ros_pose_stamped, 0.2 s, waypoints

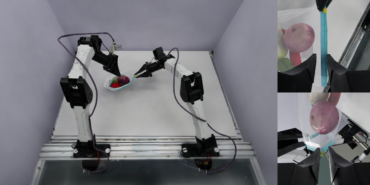R 429 52 141, -18 92 -35, -59 -39 -71, 18. L 394 159 200, -1 -76 -65, -62 -50 61, 22. Camera -117 43 856, 50 0 -86, -1 -100 0
right_pose: {position: {x: 0.4286, y: 0.0517, z: 0.1408}, orientation: {x: -0.794, y: 0.211, z: 0.251, w: 0.511}}
right_gripper: {position: 0.0176}
left_pose: {position: {x: 0.3942, y: 0.1592, z: 0.2004}, orientation: {x: 0.857, y: -0.297, z: 0.133, w: 0.400}}
left_gripper: {position: 0.0219}

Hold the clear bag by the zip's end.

right_pose: {position: {x: 0.4294, y: 0.0516, z: 0.1453}, orientation: {x: -0.793, y: 0.207, z: 0.247, w: 0.516}}
right_gripper: {position: 0.0172}
left_pose: {position: {x: 0.3935, y: 0.1595, z: 0.2003}, orientation: {x: 0.857, y: -0.298, z: 0.132, w: 0.400}}
left_gripper: {position: 0.0166}
